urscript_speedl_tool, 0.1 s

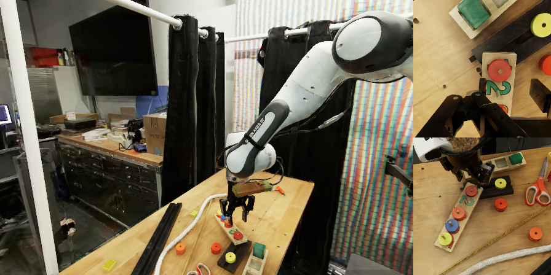R 104 500 664, 0 99 -11, -94 -4 -35, 52. Camera 597, -1 24 97, 100 3 0

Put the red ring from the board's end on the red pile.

speedl(in_tool([0.006, -0.030, -0.001, -0.01, 0.01, 0.02]), a=5)
rq_move(90)
